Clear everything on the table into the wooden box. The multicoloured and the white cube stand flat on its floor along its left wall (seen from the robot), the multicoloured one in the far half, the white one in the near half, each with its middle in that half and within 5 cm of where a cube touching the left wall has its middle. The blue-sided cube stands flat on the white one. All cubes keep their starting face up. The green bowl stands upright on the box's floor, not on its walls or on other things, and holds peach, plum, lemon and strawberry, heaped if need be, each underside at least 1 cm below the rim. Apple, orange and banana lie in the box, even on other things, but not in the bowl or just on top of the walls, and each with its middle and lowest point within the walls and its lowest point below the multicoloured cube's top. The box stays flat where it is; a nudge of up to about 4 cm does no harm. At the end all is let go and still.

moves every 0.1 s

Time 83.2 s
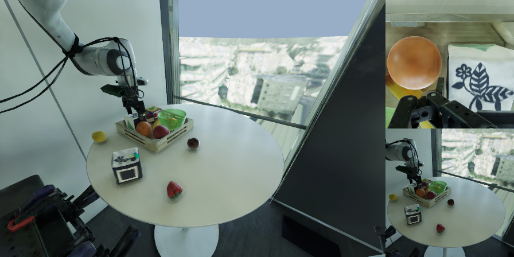C529 R426579408500600499417500556089e406448309

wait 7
R499484497
R498469494
R488463484
R477462472
R468466463
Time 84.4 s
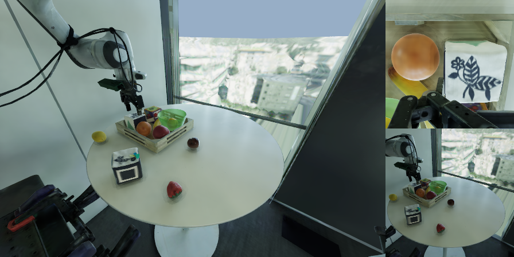C529 R425573409500600501417500556089e405445307

R461477455499500500495
R458486451498500500495
R458492450
R469495459
R471498460501500500493
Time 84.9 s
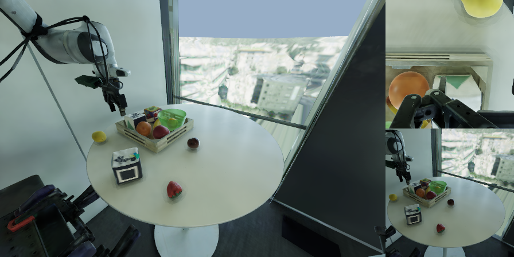C529 R411568397500600498417501556083e399437299

R472500460501500500493
R470502458501500500495
R474500463
R477500466
R481500470
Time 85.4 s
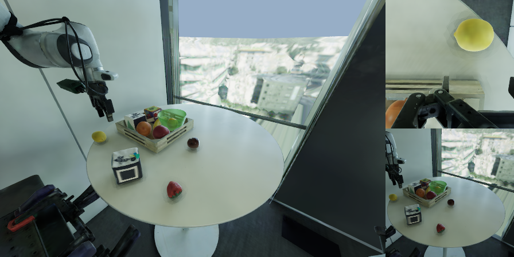C529 R401571388500600499417500556077e396433293

R484500473
R486500475
R489499478
R491499481
R493499483
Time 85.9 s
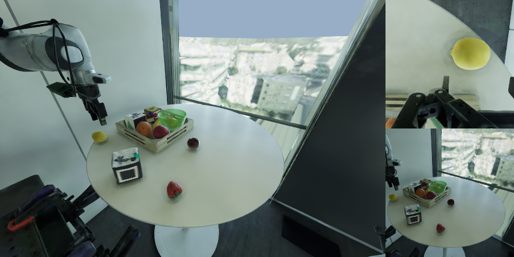C529 R396573382499600499417500556077e395432291

R494500484
R494501485
R494501485
R495500486
R497498488
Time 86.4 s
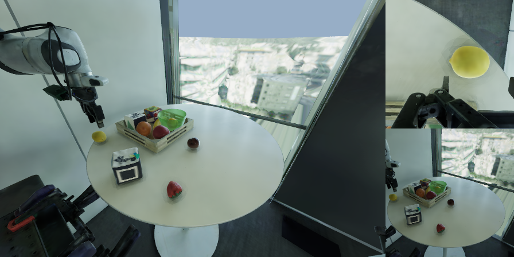C529 R394575380500600499417500556077e394432291

R498497489
R499496491
R499495491
R500495492
R500496493
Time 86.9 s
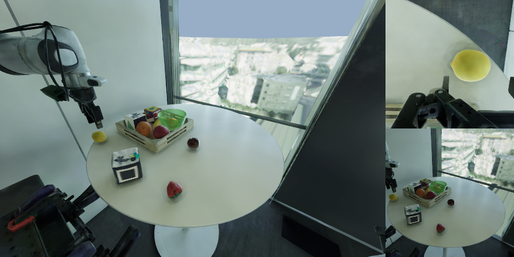C529 R393574378500600499417500556077e394431290

R500497496
R500499498
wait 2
R500501502
R500501502
R500501502
R500501502
R500501502
R500501502
R500501502
R500501502
R500501502
R500501502
R500502502
R500502501
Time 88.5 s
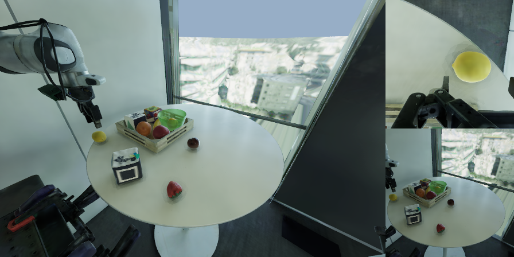C529 R393574377500600500417500556077e394430288

hold
hold
hold
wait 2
R500510502
R500521504
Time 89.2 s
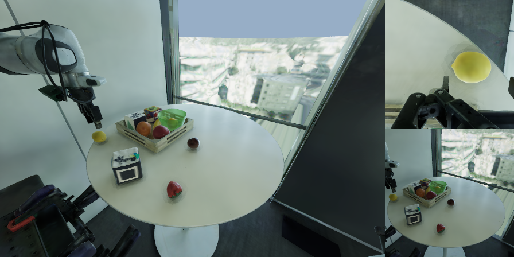C529 R393575378500600500417500556077e394431290

R500530503
R500533503
R501531502
R502521502
R503516502
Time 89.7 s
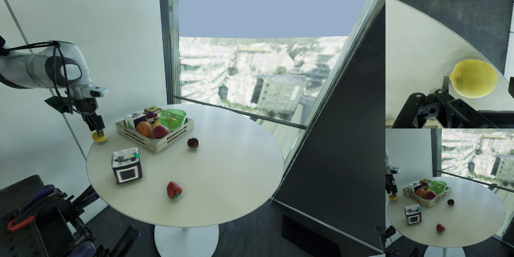C529 R392584378499600499417500556077e395435296

R504512501
R504511500
R504509500
R503509499
R503509499
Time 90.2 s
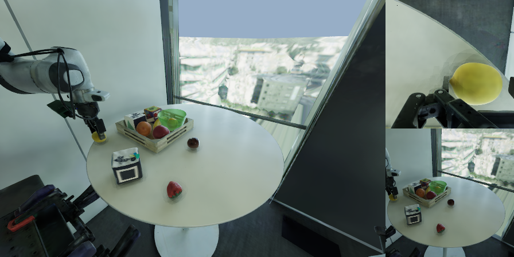C529 R393588378499600499417499556077e395437299

R503508499
R503508499
R503507499
R503505500
R503503500
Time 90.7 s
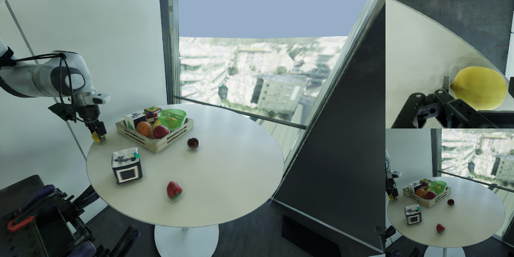C529 R393591377499600499417499556077e396438301

R503501500
R503500500
R503500500
R502500500
R501500500500500499460
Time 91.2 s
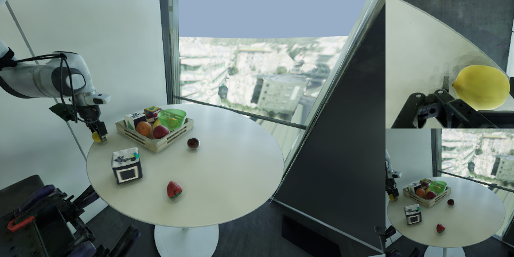C529 R393591377500600499417500556075e395438301

R500500500500500499460
R500500500500500500460
R500500499500500500460
R500501498500500500460
R500501498500500500460
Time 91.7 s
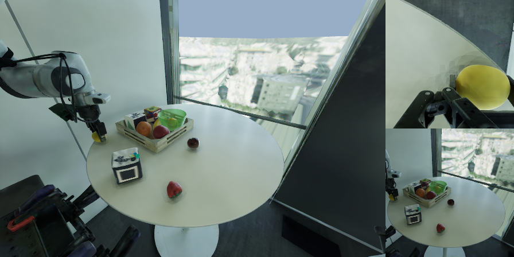C529 R393591378500600500417500556063e395438301

R500501498500500500460
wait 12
R501488497
R501476495
R514458502
R527442508
R537441513
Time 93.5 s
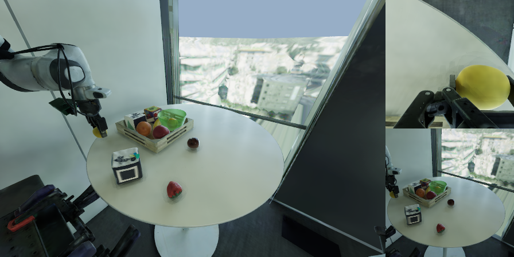C529 R395586379501600500418501557063e395436298

R541447517
R540457518
R527471514498498503490
R526476515498498503490
R528477517498498503490
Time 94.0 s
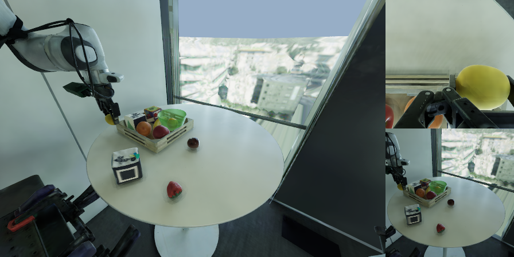C529 R411571385502600501418501557062e398433292

R533476520498498503490
R527480518499499503490
R529482519499499503490
R530484521498498503490
R535484523498498503490
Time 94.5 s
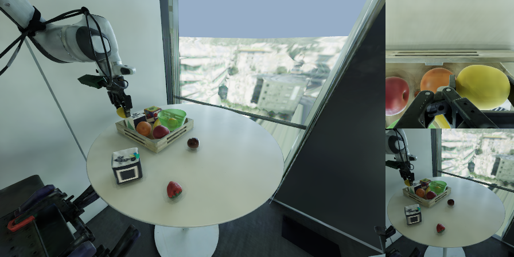C529 R422566390503600501418502557062e401433292

R528486521498498504490
R530487522499498504490
R531488523499498504490
R535487526499498504490
R528489522499498504490
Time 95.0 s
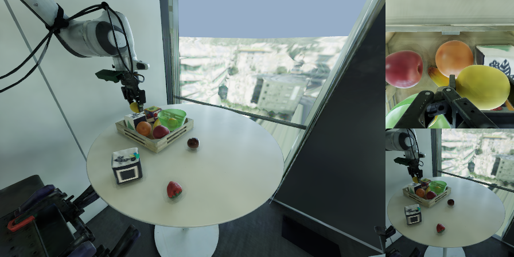C529 R437561397503600501418502557062e405436296

R530490524499498504490
R532490525499498504490
R536489528499498504490
R529491524499498504490
R530492525499498504490
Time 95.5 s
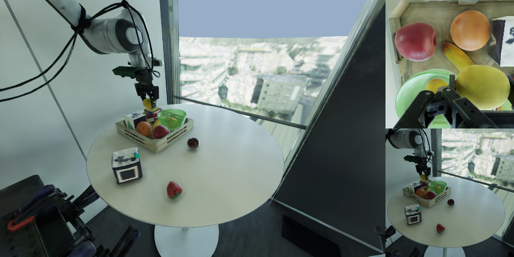C529 R450558404504600500418503557062e409441301

R532494526499498505490
R536493529499498505490
R530494525500498505490
R532496526500498504490
R533498527500498504490
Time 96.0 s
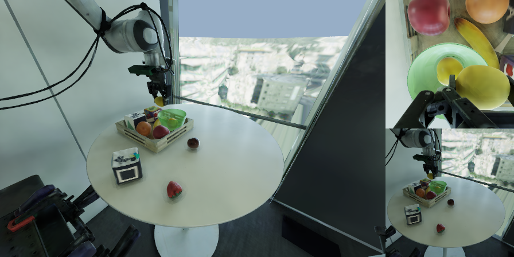C529 R461558410504600499418503558062e414447306

R536498530500498504490
R529498526500498505490
R531504527500498505490
R532510527501498505490
R536514529501498505490
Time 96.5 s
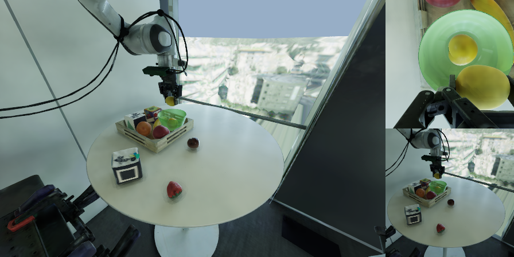C529 R475560417504600499418504558062e420459313

R528512524501498505490
R519520520501497505490
R511525516501497504490
R505526513501497504490
R502518511501498504490
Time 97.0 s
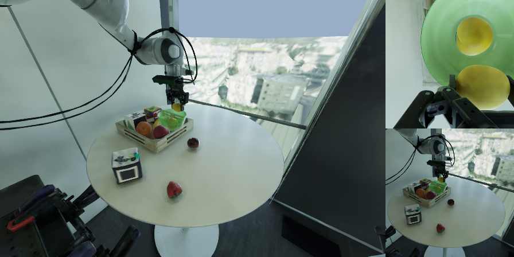C529 R481570421503600497418504557062e425471319

R501514509502498504490
R501510508503498504490
R500509507503498504490
R500506506503498503490
R500505505503498503490
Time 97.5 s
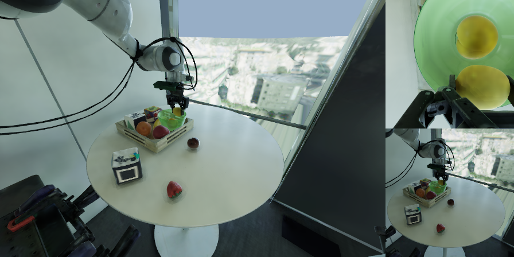C529 R481576421503600497418504557062e426474320

R499504504503498503490
R498504502503498504490
R498503501503498504490
R497503500502498504490
R497504499502499504490
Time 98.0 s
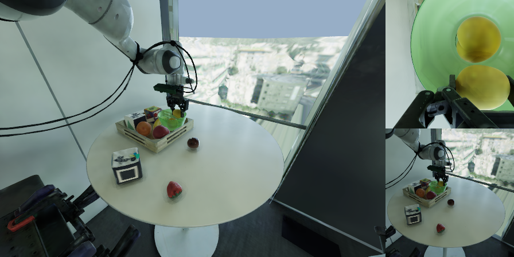C529 R481579421503600497418504557062e426475320

R497501500503499504490
R497500501503499503490
R498497502503499503514
R498495502502499504513
R498494501502499504513
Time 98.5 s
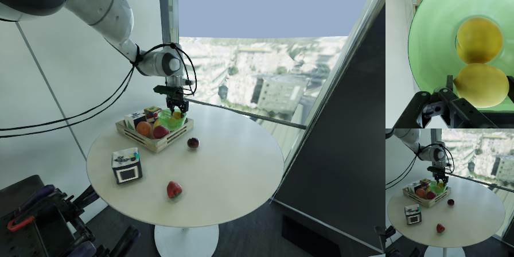C529 R481580421503600498418503557072e426475320

R498494501502499504507
R499494501502498503500
R499494501
R499495501
R498497500
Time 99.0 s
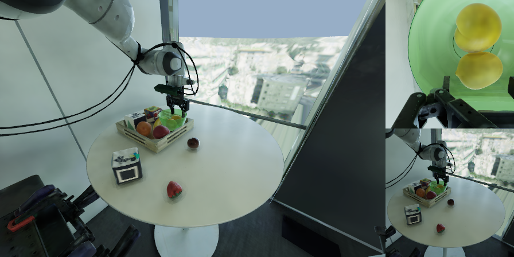C529 R481579421500600500417500556076e426475320

R497499500
R497500499
R497501499
R498501498
R499501498
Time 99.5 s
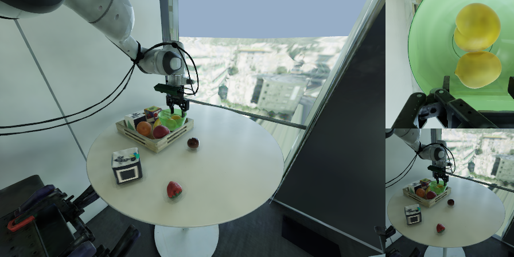C529 R480579422500600500417500556076e426474319

R499501498
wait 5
R499485496
R498471493
R500453487
R503440482
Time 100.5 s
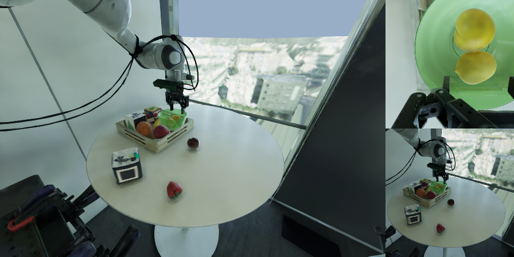C529 R480571420500600500417500556076e426469317

R510451471
R516469461
R520487454
R515499464
R515505466
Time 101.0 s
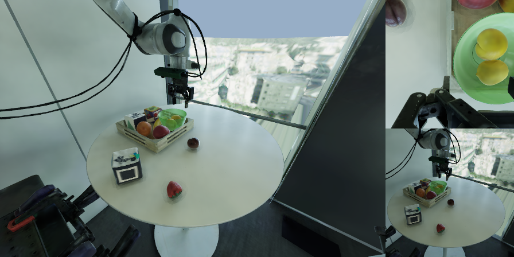C529 R486560407499600499417500556076e426457309

R515507466
R518508462
R515505471
R515505469
R515506468
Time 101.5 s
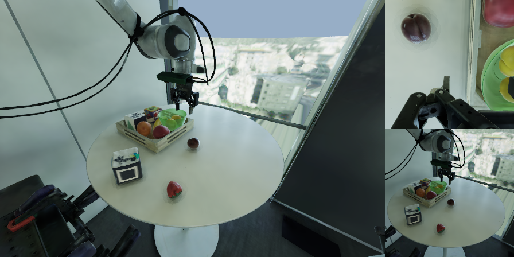C529 R492563395499600498417500556076e427452304

R517509463
R514507472
R515508471
R515509470
R516511469
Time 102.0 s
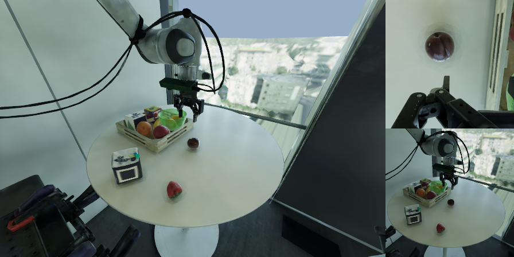C529 R496567382499600498417500556076e428448299

R514508475
R513508479
R512506484
R511506486
R511506488
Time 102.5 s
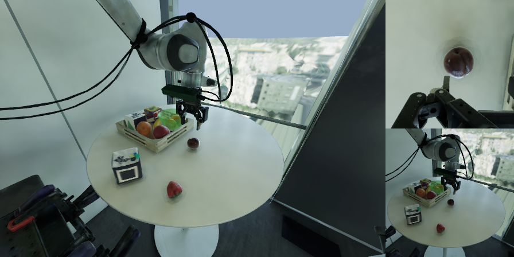C529 R500570373498600498417500556076e429447296

R510504492
R509504495
R508504497
R508504497
R509505497
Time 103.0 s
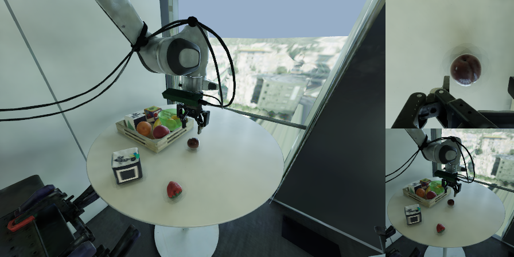C529 R501573369498600498417500556076e430446295

R510505497
R509503499
R508501501
R508500503
R507499504
R507499504
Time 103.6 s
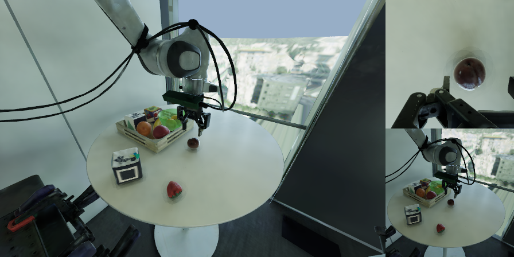C529 R501574368498600498417500556076e430446295

R507499504
R506500503
R504500502
R502501502
R501501502
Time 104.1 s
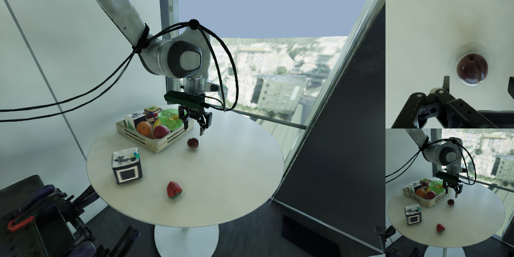C529 R503573368500600500417500556076e430446295

R500501501
hold
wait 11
R503511504
R505521506
R505530506
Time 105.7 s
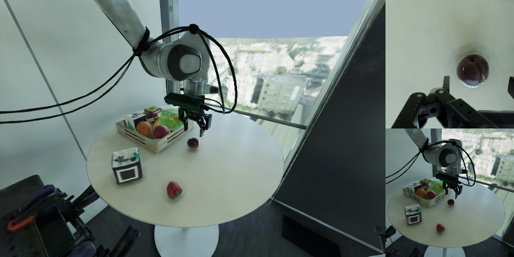C529 R503575369500600500417500556076e430447296

R504533506
R503531506
R503520506
R502515505
R502511504
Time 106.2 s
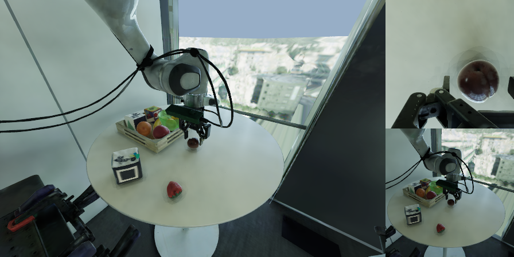C529 R503586369500600499417500556076e433453300

R501510503
R501508503
R500508502
R500508502
R499507502
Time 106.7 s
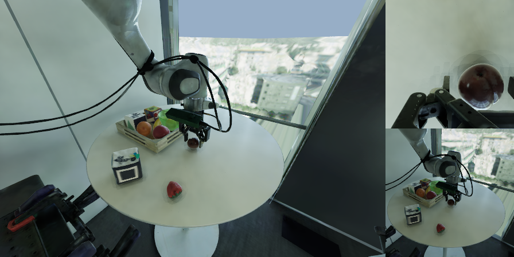C529 R503589369500600499417500556076e434454301

R499507501
R499507501
R499505501
R499503501
R499501502
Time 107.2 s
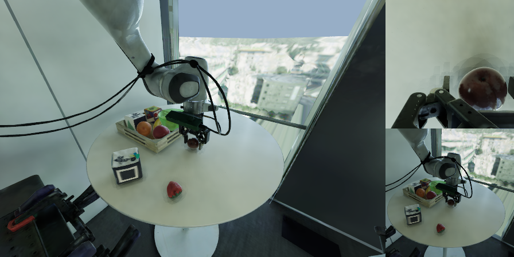C529 R503592368500600499417501556076e435455301

R499500502
R499499502
R499499502
R499499501500500500460
R499499501500500500460
R500499500500501500460
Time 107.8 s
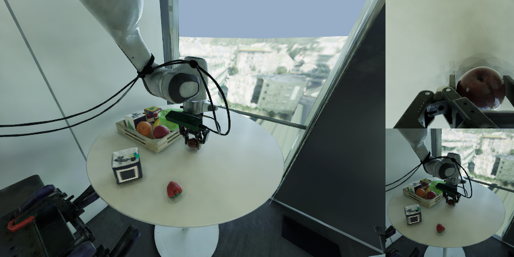C529 R503592369500600500417500556059e435455301

R500499500500501500460
R500500500500501500460
R500500500500501500460
R501500500500501500460
R500500500
R500500500
R501500500
hold
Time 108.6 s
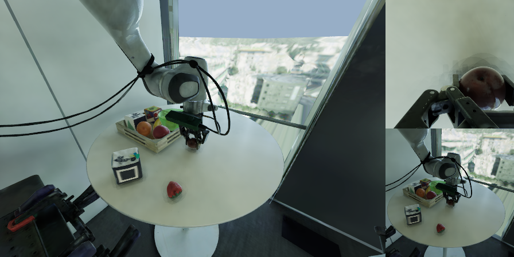C529 R503592369500600500417500556055e435455301

R500500500
hold
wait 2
R498487498
R495475497
R487457510
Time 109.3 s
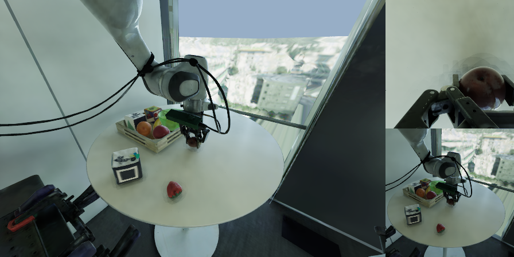C529 R503589370501600501418500557055e434454301

R479443521
R471437535
R468437544
R468444550497499500490
R471451553497499500490
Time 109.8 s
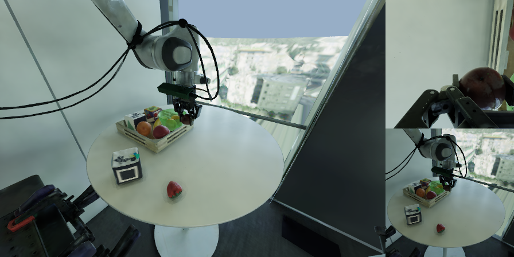C529 R495570384500600503418498557055e427448300

R476463547496499500490
R481471542496499499490
R485478538496499499490
R492488528496500499490
R491499529496500499490
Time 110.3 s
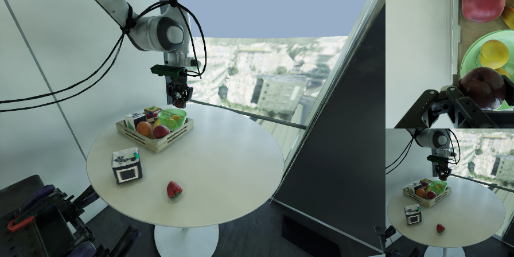C529 R485556402498600503417497556055e423450304

R489508532496500499490
R488512534496499498490
R492526526496499498490
R497534515497499498490
R502538505497499498490
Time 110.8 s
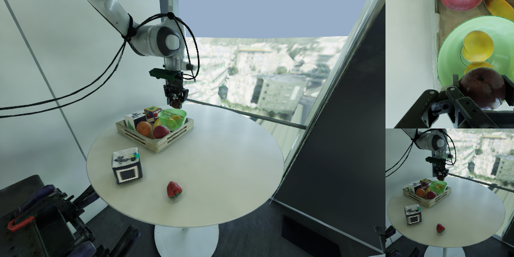C529 R480563411498600501417497556055e424457310

R505529502498500498490
R505524501498500498490
R505519500498499497490
R505517500499499497490
R504514500499499497490
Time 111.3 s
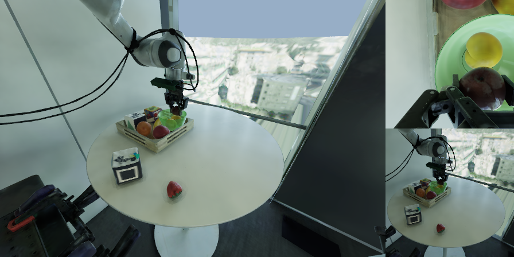C529 R480571411498600501418498557055e425461313

R503513498499499497490
R502511496
R501511495
R501510494
R500510493
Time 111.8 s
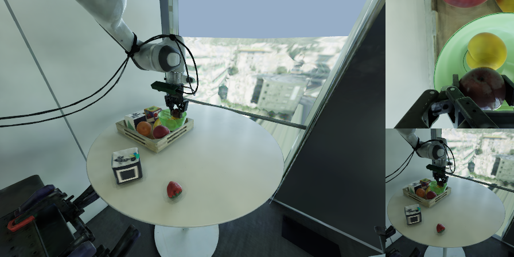C529 R480574411498600501418498557055e425462313

R500510493
R500508493
R500506494
R501504495
R501503496498499498514
